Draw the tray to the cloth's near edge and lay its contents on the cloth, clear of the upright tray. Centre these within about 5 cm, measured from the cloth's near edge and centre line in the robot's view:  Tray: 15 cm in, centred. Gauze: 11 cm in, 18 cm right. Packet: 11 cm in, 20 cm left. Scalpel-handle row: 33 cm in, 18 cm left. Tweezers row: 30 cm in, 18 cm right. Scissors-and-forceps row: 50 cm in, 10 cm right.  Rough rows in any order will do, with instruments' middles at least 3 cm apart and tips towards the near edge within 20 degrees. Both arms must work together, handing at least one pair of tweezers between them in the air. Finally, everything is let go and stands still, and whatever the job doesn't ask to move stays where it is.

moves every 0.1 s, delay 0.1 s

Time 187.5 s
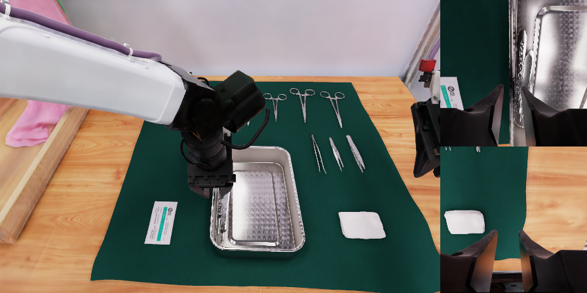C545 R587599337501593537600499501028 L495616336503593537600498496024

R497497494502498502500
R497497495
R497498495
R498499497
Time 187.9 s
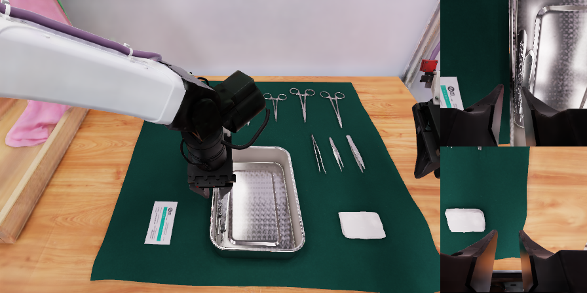C545 R587599336500593537600499502028 L495616336503593537600498496024

R499500498
hold
hold
hold
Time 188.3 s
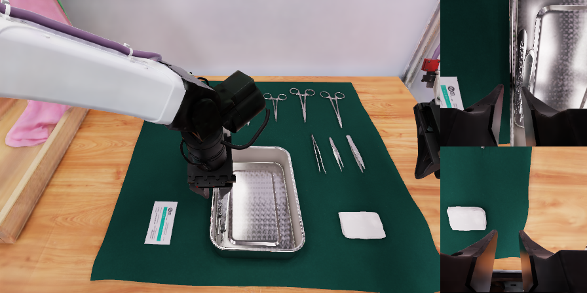C545 R587598335499592538600500503028 L495616336503593537600498496024

L500499500500500500476
L500499500500500500476
L500499500500500500485
L500499500500500499495
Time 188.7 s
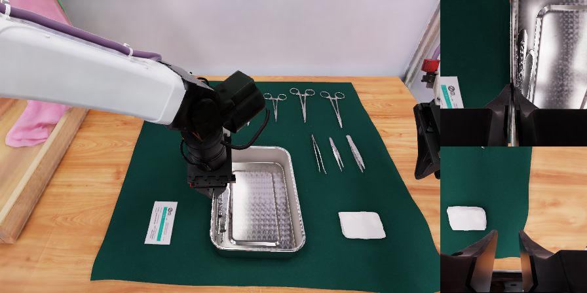C545 R586598335498592538600501503028 L495617336503593537600498496005

L500499500500500499495
L500499500500500500495
L501497500500500502495
L501494500500500504495
L505484500501500512495
L507474500501500520495
L510467501502500526495
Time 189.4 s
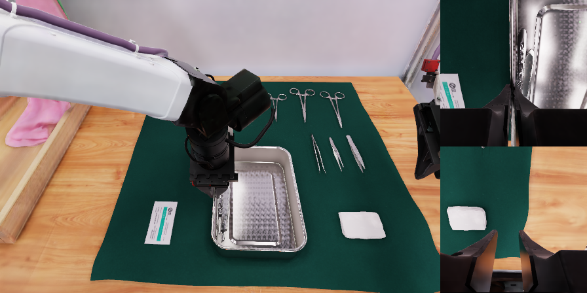C545 R586598335498592538600501503028 L496616335501593536600501496005

L508464500502499529495
L492481500502497515495
L478496500502497503495
L469505499502497495495
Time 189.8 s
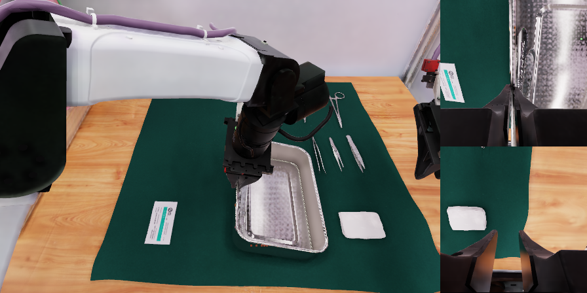C545 R586598335498592538600501503028 L505609335484592537598519493006

L473505503502498492495
L483506506502499490495
L489508507502501490495
L491507507502501491495
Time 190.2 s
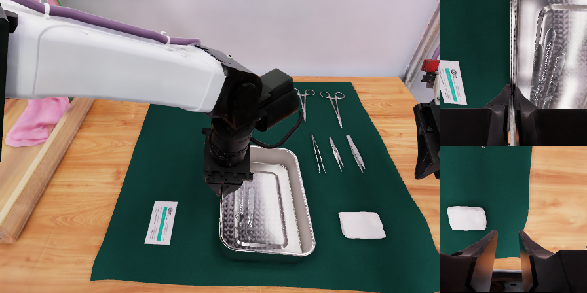C545 R586598335498592538600501503028 L499612333491593536599511497006

L492505507502501492495
L492504507502501493495
L492504506502501493495
L492504506502501493495
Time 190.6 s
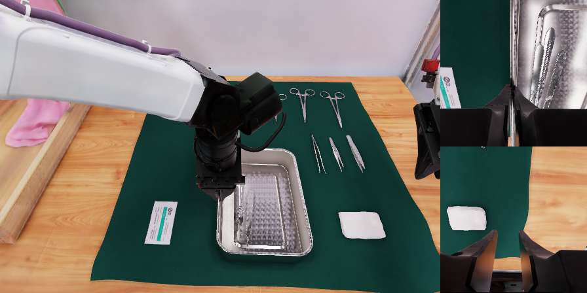C545 R586598335498592538600501503028 L498616334499594535600503497006

L493501506502501495495
L494499506502501497495
L494499506
L494499506
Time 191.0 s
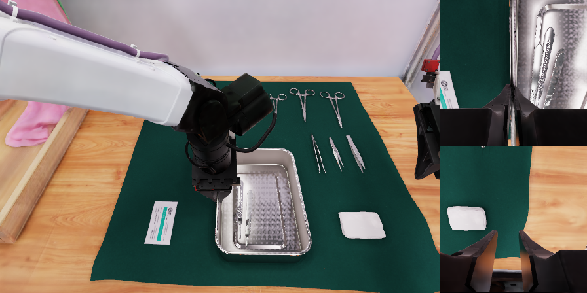C545 R586598335498592538600501503028 L497617334503593535600498497005

L494499506
L494499506
L495499505
L496499505
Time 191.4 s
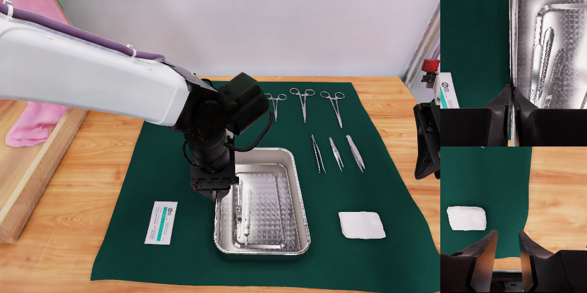C545 R586598335498592538600501503028 L497617334504593536600497496005

L498499503
L499499502
hold
hold
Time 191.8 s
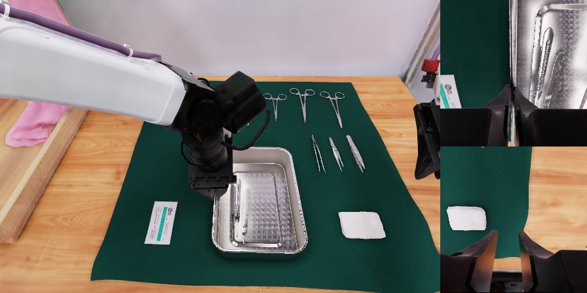C545 R586598335498592538600501503028 L496617335504593536600497496005

L499499501501499501514
L499500501501499501514
L499499501501499501513
hold
hold
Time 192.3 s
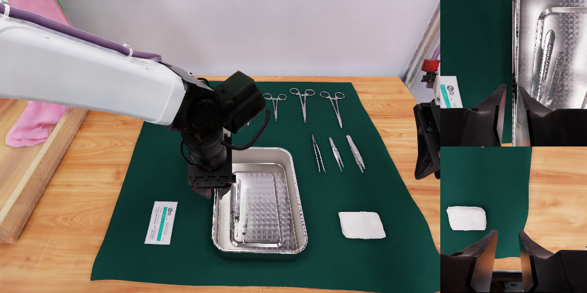C545 R586598335498592538600501503028 L495616335503593537600498496018

L501500498
L502500498
L501500498
L501500498
L501485498
L501470498
L507463506498501500500
L515458516498501500500
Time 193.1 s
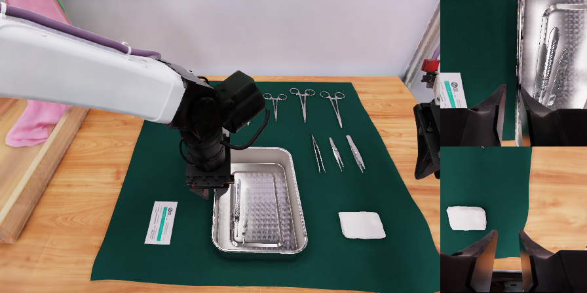C545 R586598335498592538600501503028 L495615335502593536600500496018

L522470525495502501500
L521491527490502505500
L516514525485503510500
L512522520483504511500
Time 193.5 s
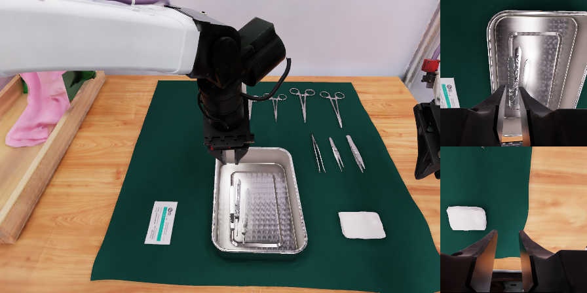C545 R586598335498592538600501503028 L504602345505592538600496497018

L507516509486505508500
L502516501489504505500
L498518495491504504500
L499521497493503503500
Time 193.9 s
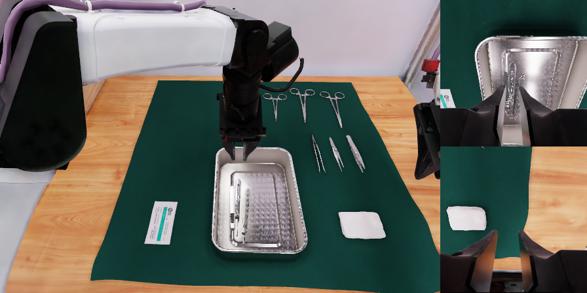C545 R586598335498592538600501503028 L507607351499596529600503496018

L501520499494503502500
L502519500495502501500
L502516501497502500500
L502516501497502499500
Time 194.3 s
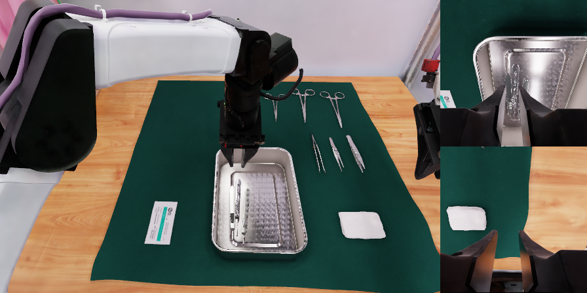C545 R586598335498592538600501503028 L507610350496596526600506494018

L502518501497502499500
L501521500497502500500
L500523499496501500500
L501521499496501500500
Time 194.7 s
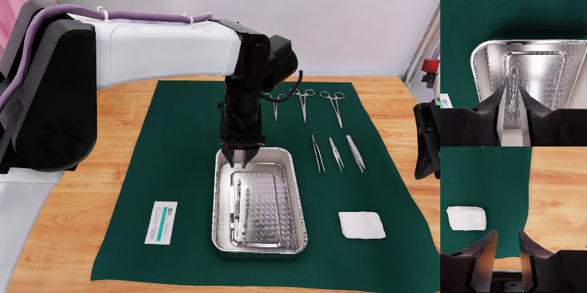C545 R586598335498592538600501503028 L507611350497596527600505494018

L500519499496501500500
L500518499496501500500
L500517498496501500500
L499516498496501500500
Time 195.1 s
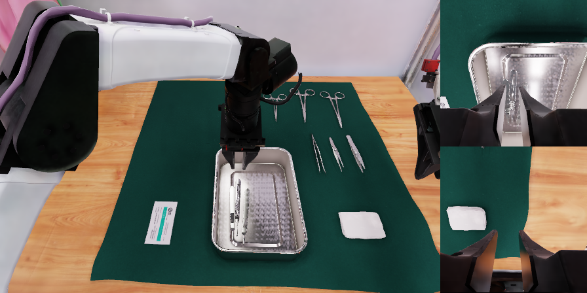C545 R586598335498592538600501503028 L508613351497596527600504494018

L500515498496501501500
L499513498496502501500
L499510498497502501500
L501502499
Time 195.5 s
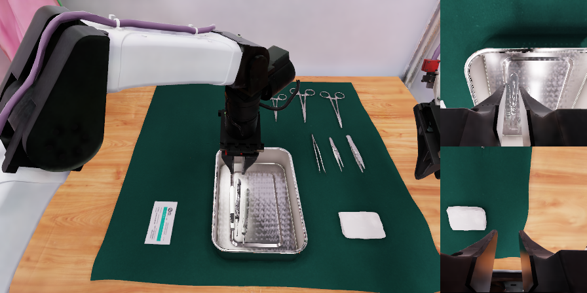C545 R586598335498592538600501503028 L507616350497597525600505494018

L501497501
L501496501
L501496501
L501496501
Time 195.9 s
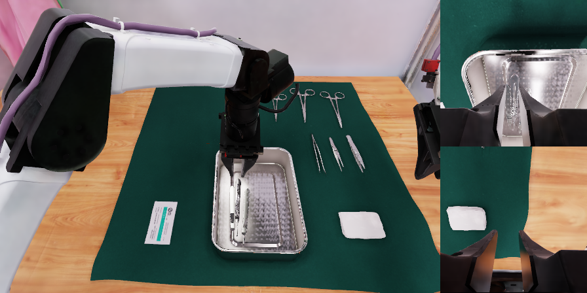C545 R586598335498592538600501503028 L507618350497597523600505492018

L501496501
L501496501
L501496501
L501496501
L501496501
L502501502
L503505502
L503505502
L503508502
L502511501
L501511501
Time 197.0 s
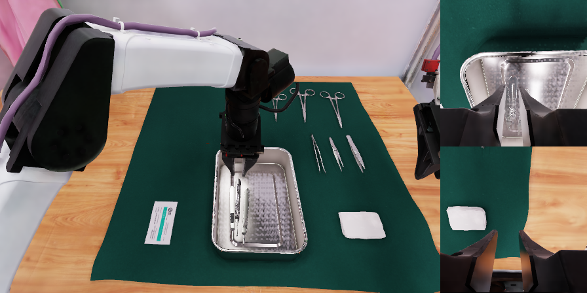C545 R586599335498592538600501503028 L508618350498597524600504492018

L500514499
L499516498
L498518497
L497520496
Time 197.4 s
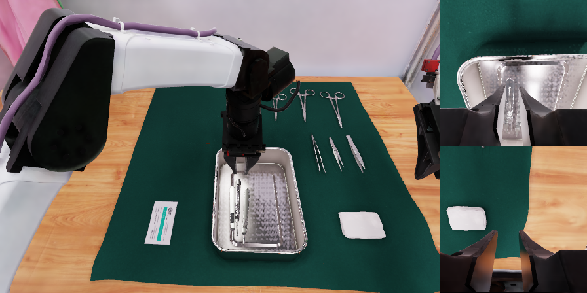C545 R586599335498592538600501503028 L509618351499597525600503492018

L496520496498500503500
L496519496498500503500
L496517496498500503500
L496517495498500503500
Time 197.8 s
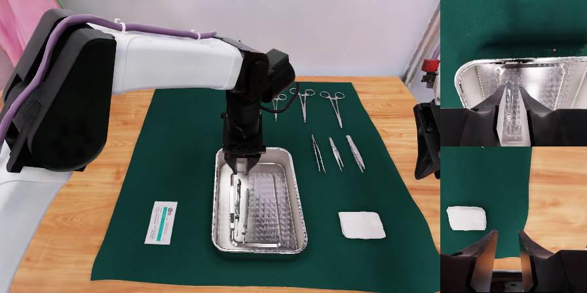C545 R586599335498592538600501503028 L509619352500597526600502492018

L495517495498500503500
L495517495498500503500
L496515495498500503500
L498509497
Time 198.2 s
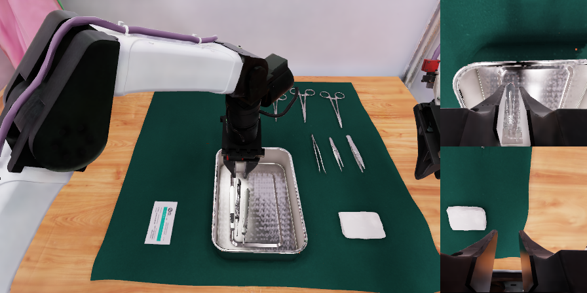C545 R586599335498592538600501503028 L509620351499597525600503492018

L500503499
hold
hold
L500500500500500500481
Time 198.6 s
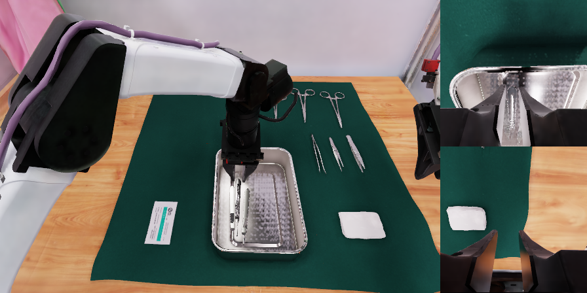C545 R586599335498592538600501503028 L508623350498597524600504492018

L499500500500500500481
L499500500500500500488
L499500500500500500491
L499500500500500500491
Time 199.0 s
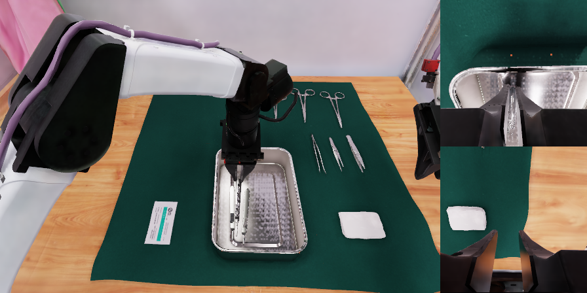C545 R586599335498592538600501503028 L508623350498597524600504492009

L499500500500500500491
L500497500
L500495499
L500488499
L500483500
L499469500
L499455500
L501440501
L502431502
L500444500
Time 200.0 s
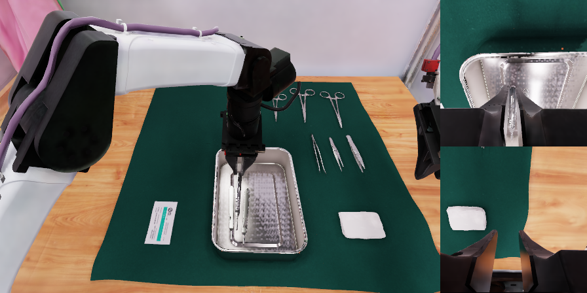C545 R587599335498592538600501503028 L508615351497597523600505492009

L496461497
L493478494
L494484494
L497484497
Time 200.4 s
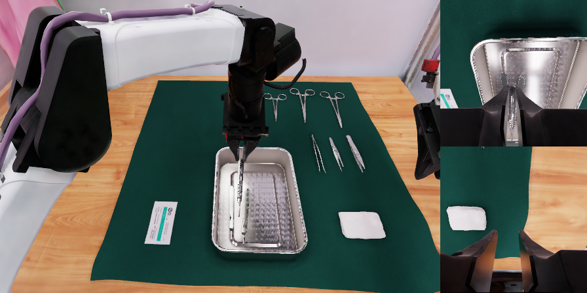C545 R587599335498592538600501503028 L508608351497597524600505492009

L499483499
L500483500
L502484502
L503487502502500498491
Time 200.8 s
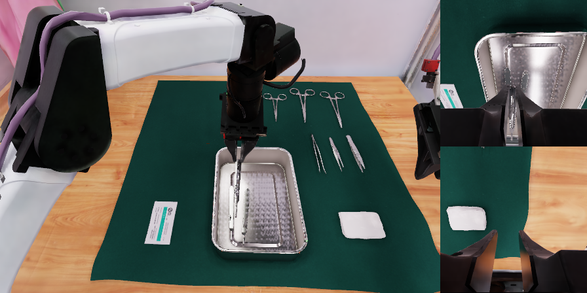C545 R587599335498592538600501503028 L507606350496597522599506492009

L502490502
L501492501
L500495501
hold
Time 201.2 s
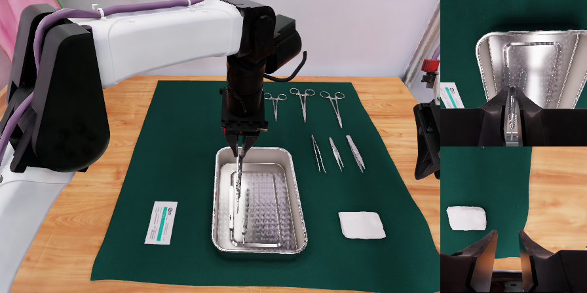C545 R587599335498592538600501503028 L508604351497597523600505492009

hold
L500503500
L500503500
L500503500
L500503500
L500503500
L500503500
L500503500
L500503500
L489503510500500500491
L478503520501499499491
L468503529
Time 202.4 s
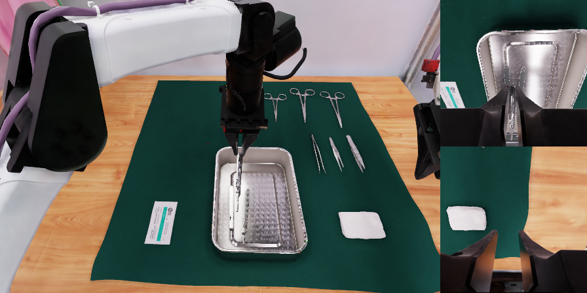C545 R587599335498592538600501503028 L507603351497597524600505492009

L471500527
L472496529502501497491
L475496526502503496491
L472497527502503496491
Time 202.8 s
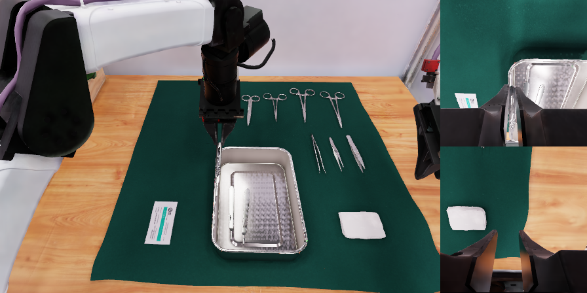C545 R587599335498592538600501503028 L498604360495597524600506496009

L479497521501503496491
L476498524501502496491
L475499524500503496491
L472500527500503495491
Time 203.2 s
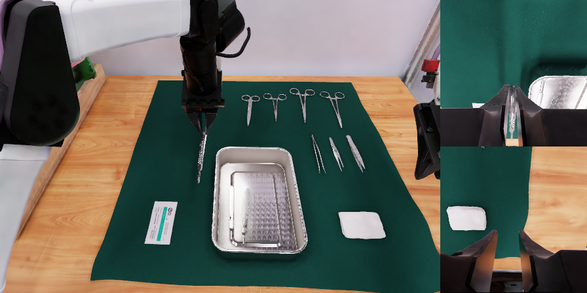C545 R587599335498592538600501503028 L489604368497596527600504496009

L477500522500503496491
L477501524501503496491
L478502525501503495491
L475503530501503495491
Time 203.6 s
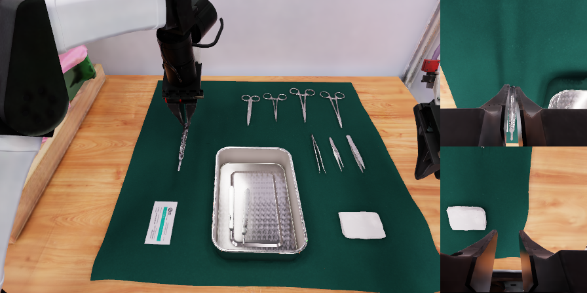C545 R587599335498592538600501503028 L479603375498596527600503497009

L482503525501503495491
L481510528501503496491
L482522526499503497491
L483529526498504497491
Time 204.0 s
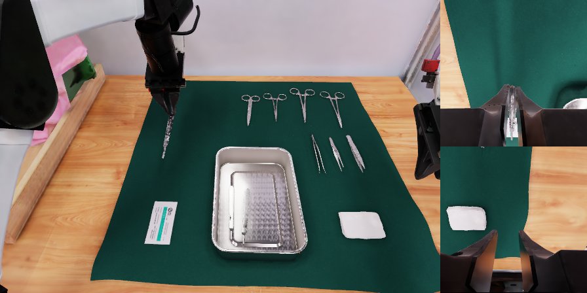C545 R587599335498592538600501503028 L471601382500596529600501498009

L481537527497503497491
L481538526498503498491
L485535524498503498491
L490532520499503497491
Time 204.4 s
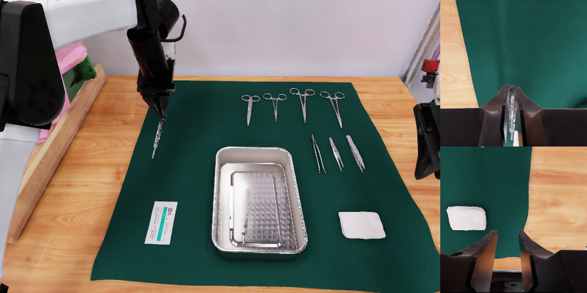C545 R587599335498592538600501503028 L464609388499596527600502497009

L495528517499503497491
L496525514499503497491
L497523512499502497491
L498522511499502497491
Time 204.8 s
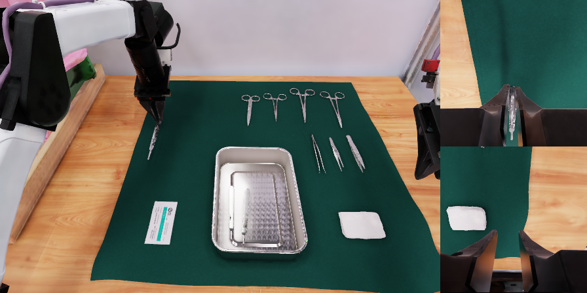C545 R587599335498592538600501503028 L461614392499596526600502496009

L498521510499502497491
L500518509500502497491
L501518507500502497491
L502519506500501497491
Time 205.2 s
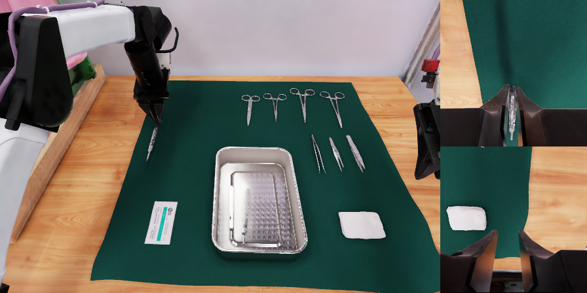C545 R587599335498592538600501503028 L459617394499596527600502496009

L502522504499501497491
L501523501498501497491
L500523499496501497491
L500522498496501498491
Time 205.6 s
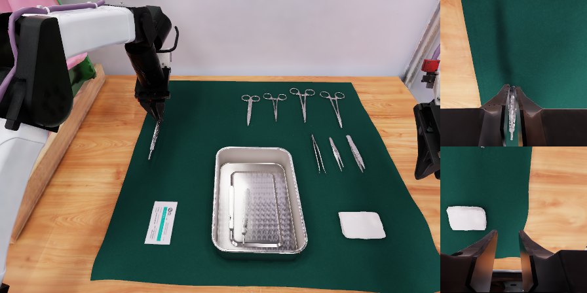C545 R587599335498592538600501503028 L460618395500596529600501495009

L500519498496501498491
L500519498496501498491
L500519498496501498491
L500518499497501498491
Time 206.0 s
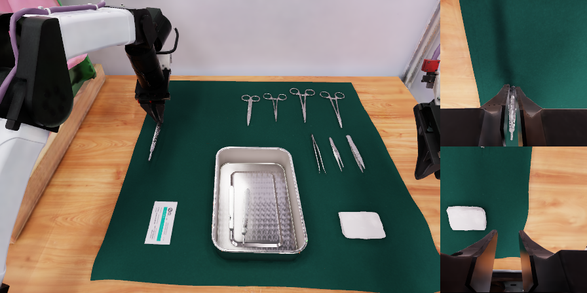C545 R587599335498592538600501503028 L460619395501596528600501495009

L500512499
L501504500
hold
hold
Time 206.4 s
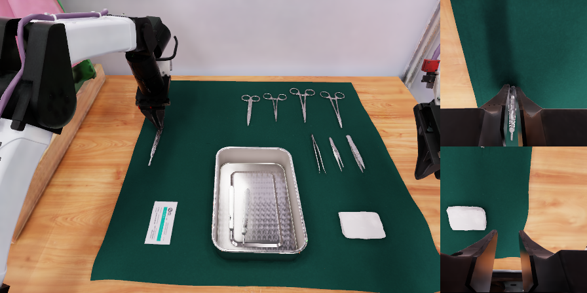C545 R587599335498592538600501503028 L459623395502597526600499495009

hold
hold
L501499500500500500514
L501499500500500500509
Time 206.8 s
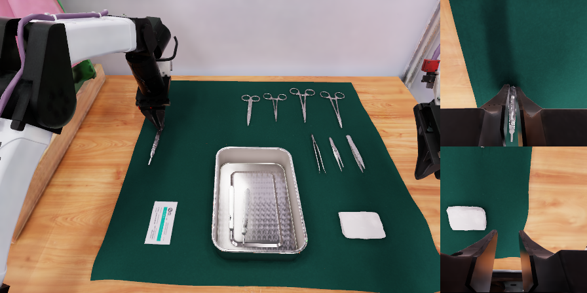C545 R587599335498592538600501503028 L460623395502597526600499495010

L501499500500500500508
L498499499
L498499499
L498499499
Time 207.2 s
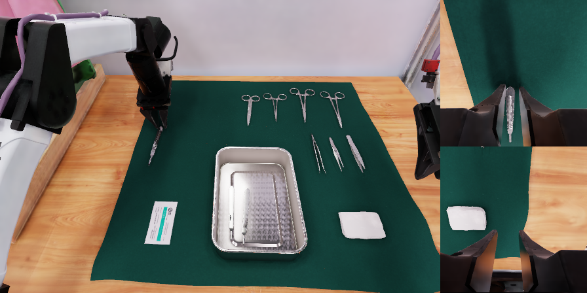C545 R587599335498592538600501503028 L460623395504597526600497494019

L498499499
L498499499
L498495499
L498491499
L499476497502500501500
L501461495504500500500
L512447482503500500500
L523436471502500500500
L531439464
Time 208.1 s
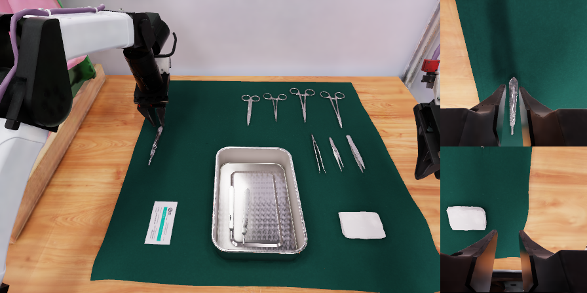C545 R587599335498592538600501503028 L460618393502597526600499494018

L536450459499500500500
L532464457497498500500
L519478469496497500500
L516486468497496501500
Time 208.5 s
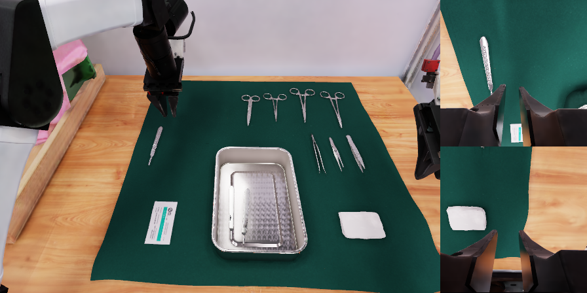C545 R587599335498592538600501503028 L471605383502596527600500491018

L519487467498496500500
L524486461500496500500
L524481473502497498500
L527481474504498498500
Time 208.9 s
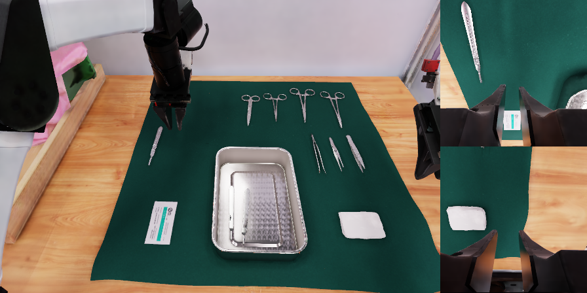C545 R587599335498592538600501503028 L475606372498598521600503492018

L527483477504497497500
L527488469503496498500
L522487478503496498500
L526487476504497498500
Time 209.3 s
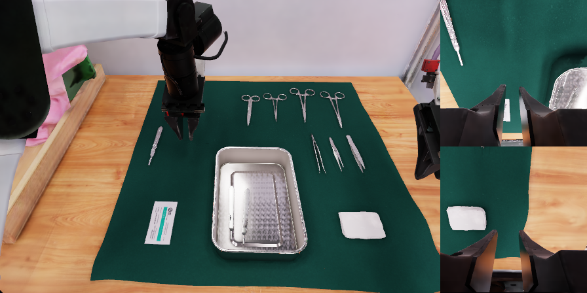C545 R587599335498592538600501503028 L482605363497598521600504492018

L527486476504496497500
L529488469503496498500
L523487477503497497500
L525487476503497497500
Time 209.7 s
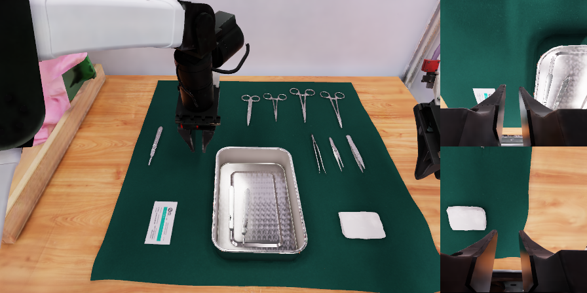C545 R587599335498592538600501503028 L489605354497598521599505491018

L524488474503496498500
L527489469503496498500
L522489475503496498500
L524489472502497498500
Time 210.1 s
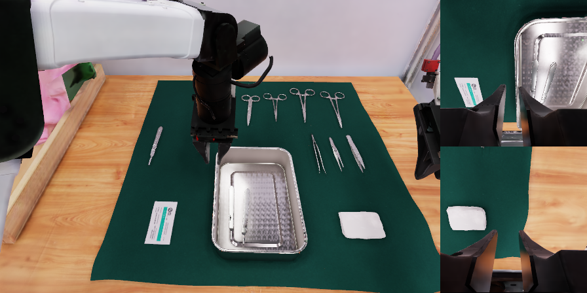C545 R587599335498592538600501503028 L495605347496597522599506492018

L523488472502496498500
L519489475502495499500
L515497477502496499500
L510506481501496499500
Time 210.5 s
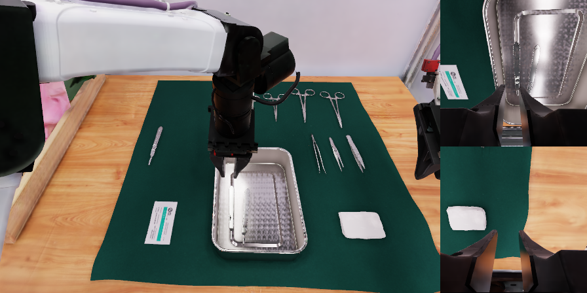C545 R587599335498592538600501503028 L503605338497597523599505491018

L503514489501496499500
L502515496502496498500
L503511502503497497500
L506504504503498496500
